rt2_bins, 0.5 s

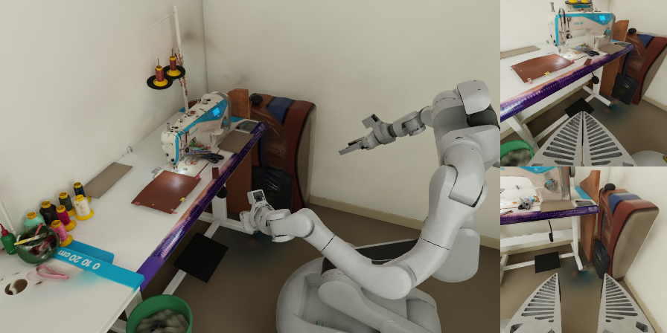R 146 -478 94, 70 -31 -65, -40 -92 0, 78. L 475 82 93, 51 -65 -56, -79 -62 0, 0. Base. Camera 169 1139 1057, 21 -80 -56, -97 -26 0

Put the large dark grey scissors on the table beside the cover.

0 128 128 128 128 128 128 91 128 128 128 128 128 128 255 147 125 134
